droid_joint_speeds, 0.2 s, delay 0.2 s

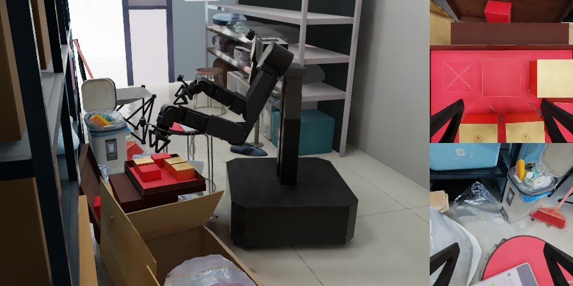R joints -9 8 1 -113 3 1 64, 580 -247 219, 84 -12 -52, -2 -98 19, 99. L joints 31 -18 -18 82 8 33 -87, 643 302 142, 37 22 -90, 36 -93 -8, 94. Torso joints 220. Base. Camera 425 2026 790, -2 -94 -34, -100 3 0

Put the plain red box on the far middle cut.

done
